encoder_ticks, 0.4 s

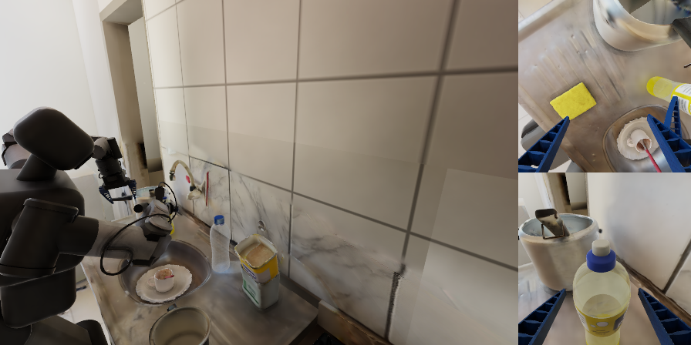R joints -68 -11 67 -74 -8 23 -39, 459 285 145, 50 80 -32, 85 -53 0, 91. L joints -102 117 -92 -125 100 73 -2, 300 388 210, 20 7 -98, 87 -47 14, 98. Camera 16 -883 698, 66 69 -30, 73 -69 0
1275,1926,2815,1205,1954,2312,1605,91,883,3377,996,630,3186,2878,2023,98

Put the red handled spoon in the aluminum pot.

1273,1898,2824,1150,1958,2339,1595,92,883,3377,996,630,3186,2878,2023,98
